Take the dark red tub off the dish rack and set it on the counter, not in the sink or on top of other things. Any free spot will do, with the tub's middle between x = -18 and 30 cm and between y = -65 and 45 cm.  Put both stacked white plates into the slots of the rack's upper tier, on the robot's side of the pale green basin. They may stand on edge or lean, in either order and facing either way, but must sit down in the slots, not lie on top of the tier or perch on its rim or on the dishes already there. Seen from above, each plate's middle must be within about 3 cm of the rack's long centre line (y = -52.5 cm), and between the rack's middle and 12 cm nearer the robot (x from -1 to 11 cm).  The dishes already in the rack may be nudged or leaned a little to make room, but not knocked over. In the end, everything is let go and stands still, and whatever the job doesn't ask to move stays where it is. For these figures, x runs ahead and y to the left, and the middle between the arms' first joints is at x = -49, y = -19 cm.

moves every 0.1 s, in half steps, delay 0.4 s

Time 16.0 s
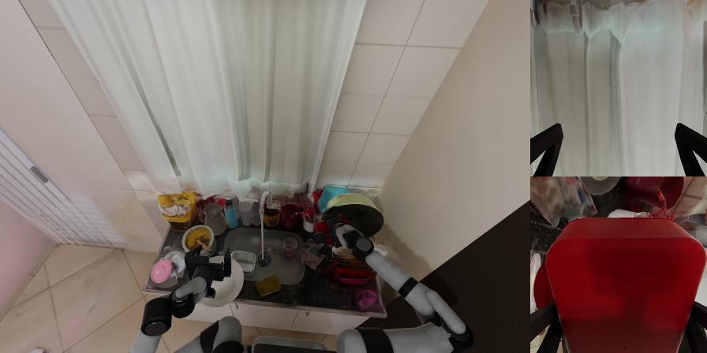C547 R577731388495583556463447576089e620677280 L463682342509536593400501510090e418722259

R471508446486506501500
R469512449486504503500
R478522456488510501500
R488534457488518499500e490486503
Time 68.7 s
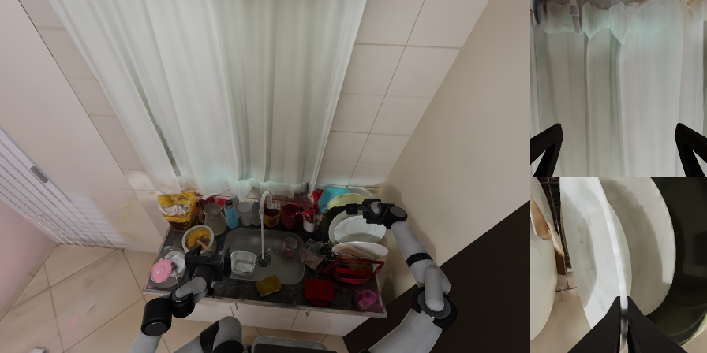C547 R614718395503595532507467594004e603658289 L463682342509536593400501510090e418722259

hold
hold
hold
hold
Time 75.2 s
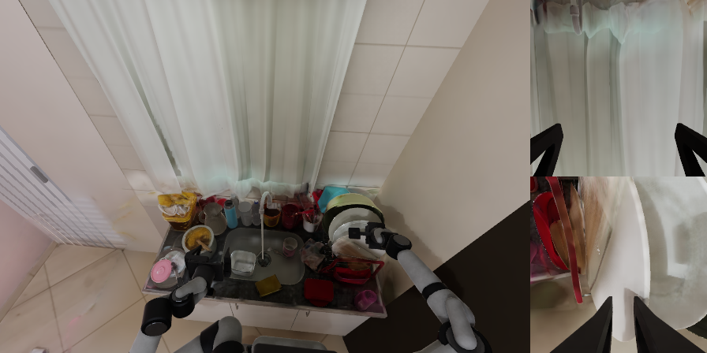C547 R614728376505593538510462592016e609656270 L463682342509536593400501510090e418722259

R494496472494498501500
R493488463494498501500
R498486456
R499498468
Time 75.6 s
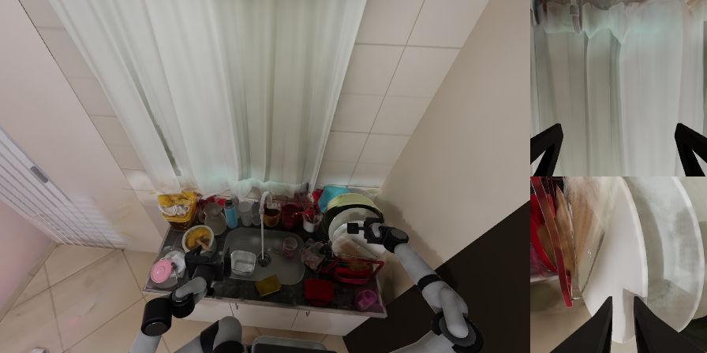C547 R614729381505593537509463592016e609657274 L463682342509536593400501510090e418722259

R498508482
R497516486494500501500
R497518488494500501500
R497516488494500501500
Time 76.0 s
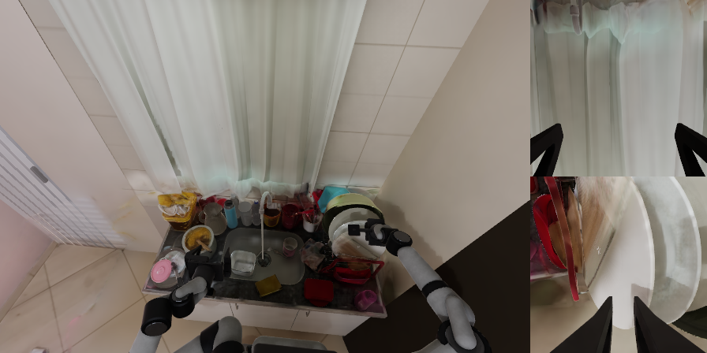C547 R613724376504593537508463592016e609655270 L463682342509536593400501510090e418722259

R499510492
R499508494
R498506496
R498504498
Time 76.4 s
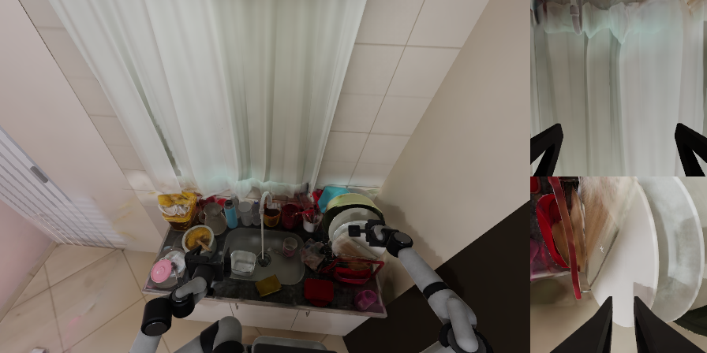C547 R613724375504593536508463593016e609655269 L463682342509536593400501510090e418722259

hold
hold
R480480484500500500540
R459458466500500500540
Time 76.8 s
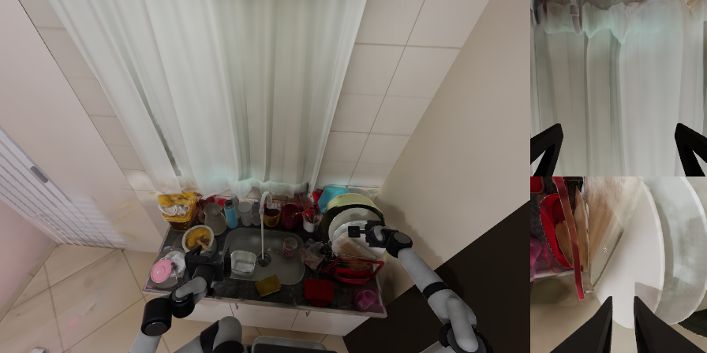C547 R612725374504593535508464593016e609655269 L463682342509536593400501510090e418722259

R448436462502498500540
R453430466504498500539
R457438464502500500526
R454442460502500500510
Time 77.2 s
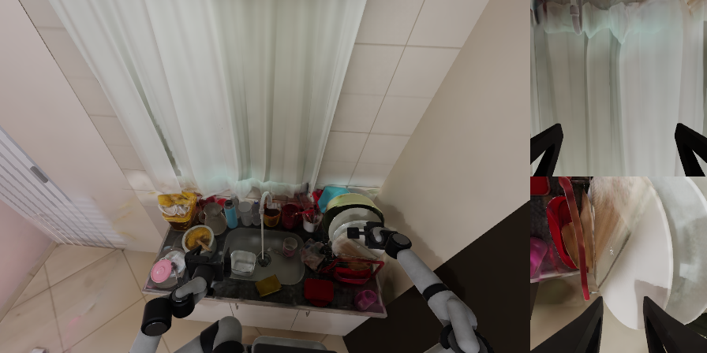C547 R610725371504594533509466594041e608654267 L463682342509536593400501510090e418722259

R474462478
R493482495
R504498502
R504500502
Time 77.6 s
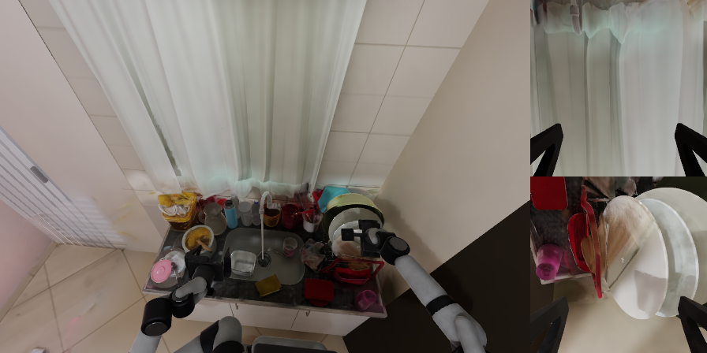C547 R599713364504594534508466594088e607651258 L463682342509536593400501510090e418722259

R504498502
hold
hold
hold
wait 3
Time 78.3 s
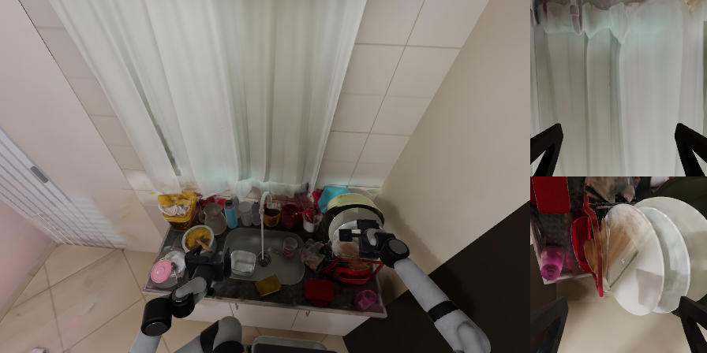C547 R597709362504594535507465593088e606650255 L463682342509536593400501510090e418722259

hold
hold
hold
hold
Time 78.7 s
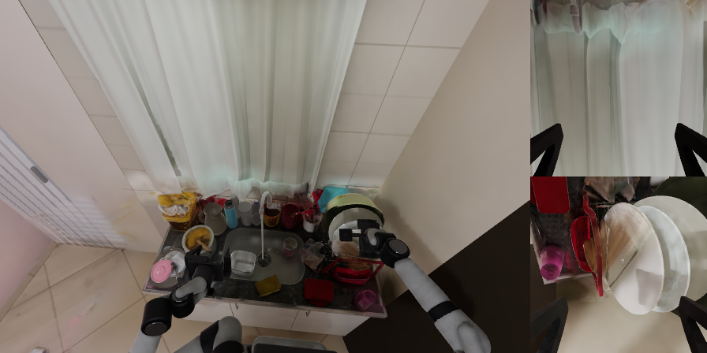C547 R597709362504594535508465593088e606650255 L463682342509536593400501510090e418722259

hold
hold
hold
hold
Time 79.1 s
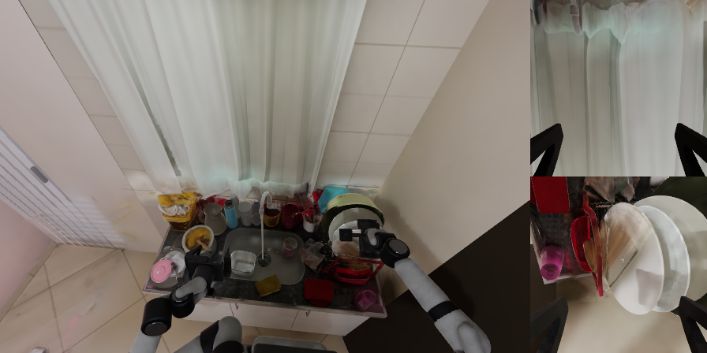C547 R597709362504594535508465593088e606650255 L463682342509536593400501510090e418722259

hold
hold
hold
hold
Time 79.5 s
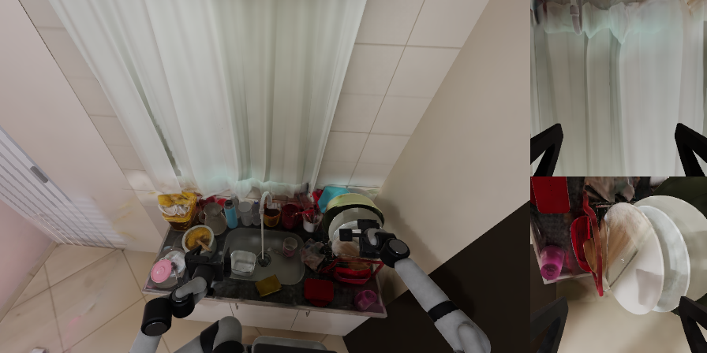C547 R597709362504594535508465593088e606650255 L463682342509536593400501510090e418722259

done
